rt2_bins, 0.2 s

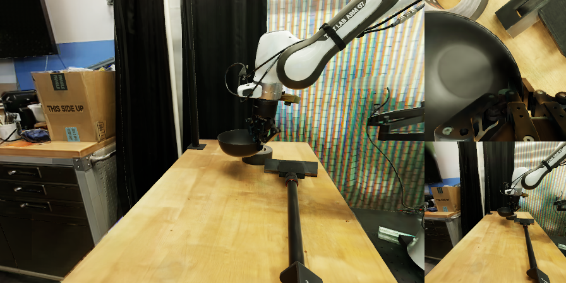R 456 -171 119, 13 -11 -99, -81 56 -17, 7. Camera 403 530 360, 28 -91 -30, -96 -28 -4

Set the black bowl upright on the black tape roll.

0 115 94 127 128 128 138 254
